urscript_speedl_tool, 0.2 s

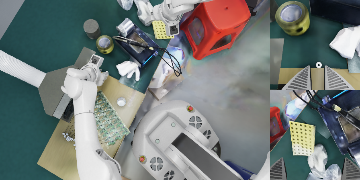R 113 884 493, -8 94 33, -97 1 -25, 119. L -163 1020 271, 15 93 34, 91 0 -42, 28. Camera 1074, 0 98 17, 100 0 0

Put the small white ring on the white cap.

speedl(in_tool([0.000, 0.000, 0.000, 0.00, 0.00, 0.00]), a=5) # right
rq_move(0) # right
speedl(in_tool([0.009, 0.013, 0.059, 0.00, 0.00, 0.00]), a=5) # left
rq_move(191) # left
